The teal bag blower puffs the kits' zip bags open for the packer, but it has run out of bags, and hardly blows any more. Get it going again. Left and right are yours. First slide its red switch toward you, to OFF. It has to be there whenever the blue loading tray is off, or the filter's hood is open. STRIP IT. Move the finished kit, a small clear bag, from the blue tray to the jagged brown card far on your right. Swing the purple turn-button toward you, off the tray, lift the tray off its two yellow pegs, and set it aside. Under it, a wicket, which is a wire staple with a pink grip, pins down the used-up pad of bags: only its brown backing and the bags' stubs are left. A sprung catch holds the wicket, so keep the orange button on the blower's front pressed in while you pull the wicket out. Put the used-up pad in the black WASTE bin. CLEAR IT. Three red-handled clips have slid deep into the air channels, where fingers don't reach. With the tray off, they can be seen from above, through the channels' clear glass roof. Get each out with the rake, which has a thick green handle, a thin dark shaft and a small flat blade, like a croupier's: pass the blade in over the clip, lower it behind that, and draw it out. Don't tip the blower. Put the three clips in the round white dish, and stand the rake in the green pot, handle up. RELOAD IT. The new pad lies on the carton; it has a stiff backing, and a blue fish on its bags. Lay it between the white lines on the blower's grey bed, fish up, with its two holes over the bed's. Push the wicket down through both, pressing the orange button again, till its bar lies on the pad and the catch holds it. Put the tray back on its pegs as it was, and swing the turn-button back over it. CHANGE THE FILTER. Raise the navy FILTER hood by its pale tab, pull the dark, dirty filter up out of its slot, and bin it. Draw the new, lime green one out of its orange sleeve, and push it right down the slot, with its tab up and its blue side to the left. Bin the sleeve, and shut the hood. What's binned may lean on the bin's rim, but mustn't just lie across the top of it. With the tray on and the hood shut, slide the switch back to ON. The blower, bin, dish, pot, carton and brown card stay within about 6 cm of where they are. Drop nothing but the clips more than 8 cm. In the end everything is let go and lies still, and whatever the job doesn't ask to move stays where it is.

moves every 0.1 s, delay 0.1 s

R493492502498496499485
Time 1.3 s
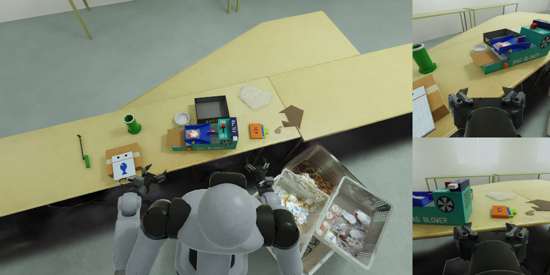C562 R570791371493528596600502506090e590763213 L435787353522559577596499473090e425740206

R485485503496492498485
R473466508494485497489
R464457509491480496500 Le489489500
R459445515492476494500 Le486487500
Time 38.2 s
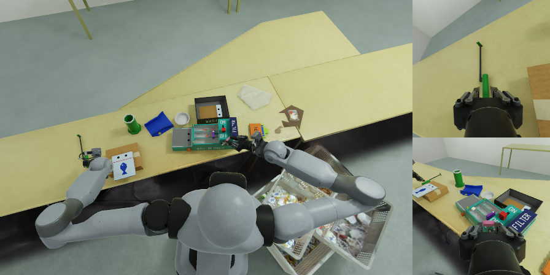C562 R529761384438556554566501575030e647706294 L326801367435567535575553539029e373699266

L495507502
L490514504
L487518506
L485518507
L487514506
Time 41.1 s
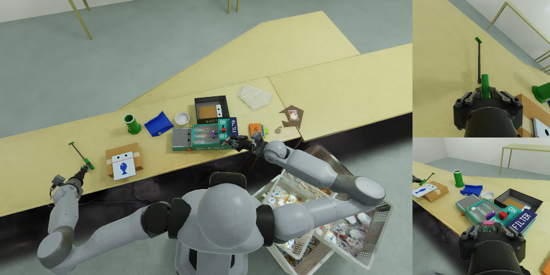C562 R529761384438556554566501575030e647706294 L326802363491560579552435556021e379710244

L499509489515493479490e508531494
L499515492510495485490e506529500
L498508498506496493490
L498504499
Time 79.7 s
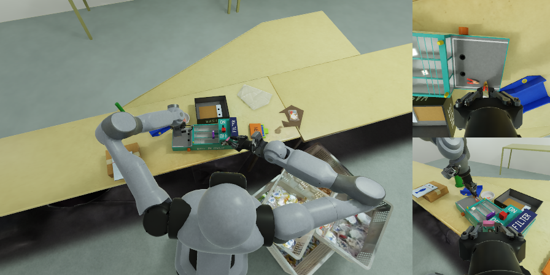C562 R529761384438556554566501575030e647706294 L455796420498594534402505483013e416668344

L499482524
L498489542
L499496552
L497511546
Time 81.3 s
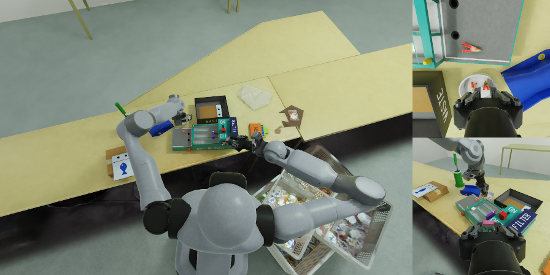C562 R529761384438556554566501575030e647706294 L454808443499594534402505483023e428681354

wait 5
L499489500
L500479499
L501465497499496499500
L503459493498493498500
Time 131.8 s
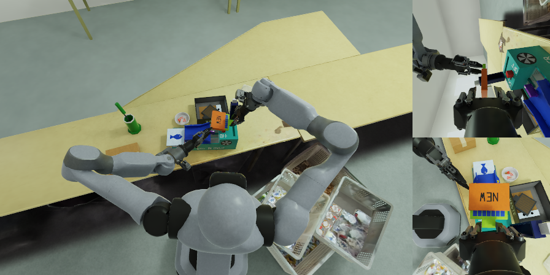C562 R531749403461592506511498599036e614665330 L506748391571506570492600499047e386683320

L524500519
L522501520501501502500
L514500512
L504499504
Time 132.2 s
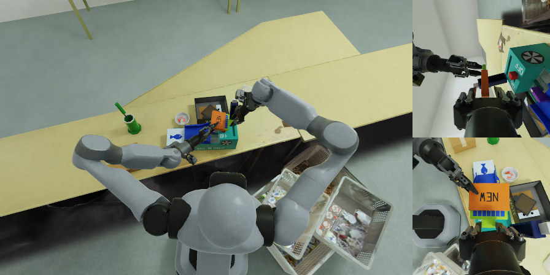C562 R531749403461592506511498599036e614665330 L513748397573507568490599501047e392682328

L500501500500500500460
L500501500500500500460
L500500500500500500464
L500500500500500500483
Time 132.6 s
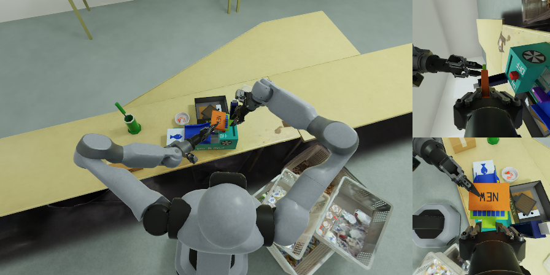C562 R531749403460592506511498599036e614665330 L514749398573507568489599501018e393682329

L500500500500500500483
L500500500500500500483
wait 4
R500500500500500500517
R500500500500500500517
R500500500500500500515
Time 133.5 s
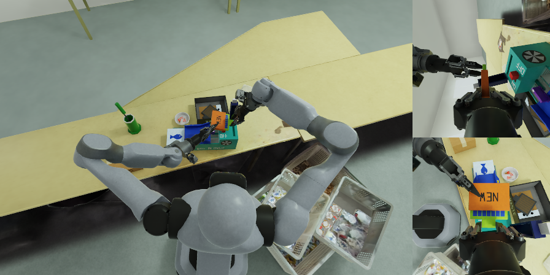C562 R531749403460592506511498599047e614665330 L514749398573507568489599501018e393682329

R500500500500500500505
hold
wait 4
R508494499
R517487498501500500500
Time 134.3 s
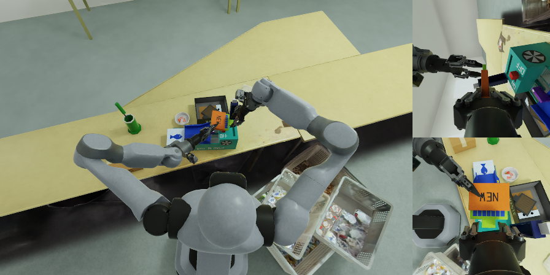C562 R532748403460592506511498599051e616665329 L514749398573507568489599501018e393682329

R518487499513499501500
R513492497524497503500e538499456
R503500489533494505480e549514444
R499506487540494506481
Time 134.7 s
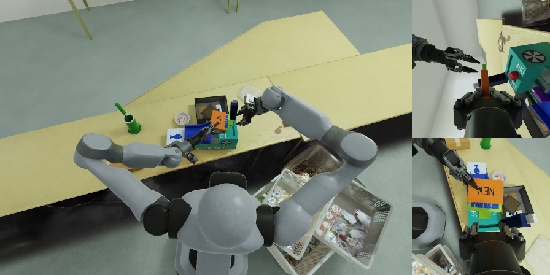C562 R539743405456582535510465593046e629668314 L514749398573507568489599501018e393682329

R495510481541493507486
R493511479540493506500
R493512480540493506500
R494513482540493507500e515547476
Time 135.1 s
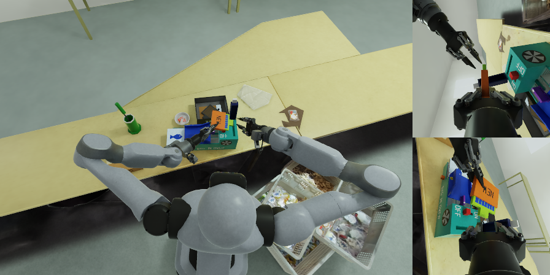C562 R540744400446546570509420560032e644682297 L514749398573507568489599501018e393682329

R497516484538495507500e506541499
R500517487537496507500
R495516500526496504500
R490515512515498502500
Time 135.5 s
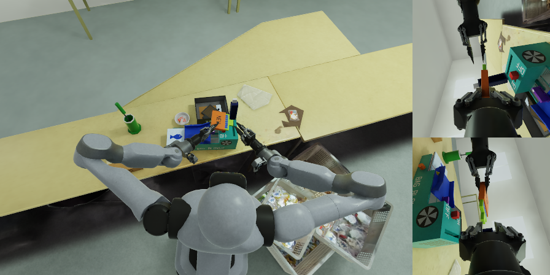C562 R538749394437492577517402504032e645698299 L514749398573507568489599501018e393682329

R486503519508499500500
R485502521
R492498514e496506509
R497500505e500506500
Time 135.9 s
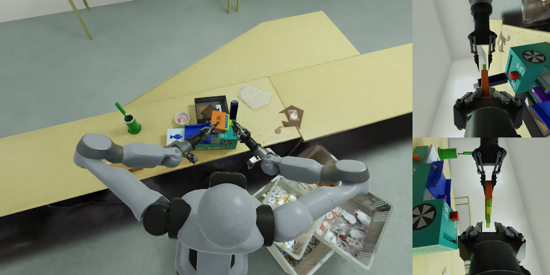C562 R533750401436486576518402498032e641702309 L514749398573507568489599501018e393682329

R501501501500501500468
R501501501500500500468
R500500500500500500479
R500500500500500500491
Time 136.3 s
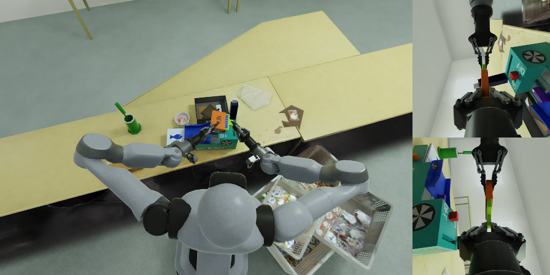C562 R533750401436486576518402498010e641703309 L514749398573507568490599501018e392682328

R500500500500500500491
R500500500500500500491
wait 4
R506501499 L490498501
R512502499 L480496503
R517504499 L468495506
R518504499 L464494507
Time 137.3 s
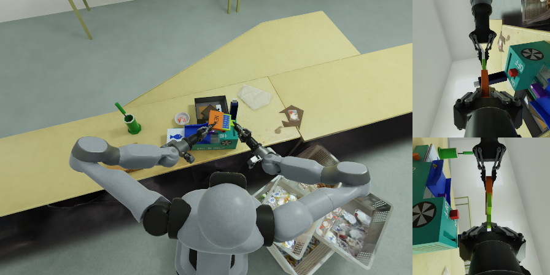C562 R535750401436486576518402498010e642703307 L509748398573507568489599501018e389681324

R516502499500501496490 L467496511499497499490
R513500499500500493490 L473497514497495499490
R505494499500500482490 L489502524490491498490
R500492499500500472490 L502506535486487496490
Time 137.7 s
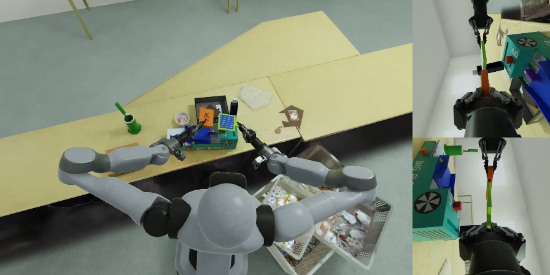C562 R541752400435497576503400499010e645699300 L496748405567512573491599492018e385681317

R496483498501500469490 L515508544482484495490
R496484497501500467490e504482480 L518513551478480495490
R495482497501499466490e501483489 L522509554478479494490
R496480498501499467490 L523510555478479494490
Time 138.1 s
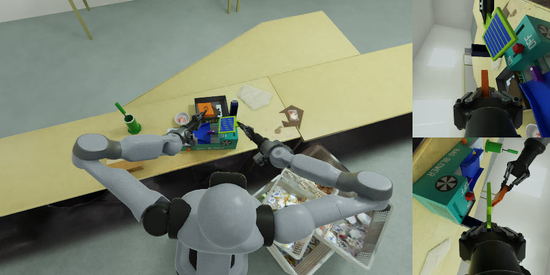C562 R541750400440525576460408498010e646690294 L500753422548529583504593464018e394679329

R494480498502499467490 L522510557478479494490
R494483498501499466490 L521509559477479494490
R493484498501498466490 L517515555480480494490
R493483498501498466490e471458535 L514521551483482495490e557499530
